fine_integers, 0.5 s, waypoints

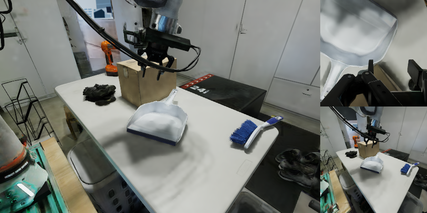R 512 -129 223, -22 17 -96, -76 59 28, 56. Camera 136 -591 460, 57 62 -54, 73 -69 -3
51220,-12940,22274,13216,-26911,-3858,5573

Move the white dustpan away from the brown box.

61781,-17248,12270,22010,-18635,-2884,5595
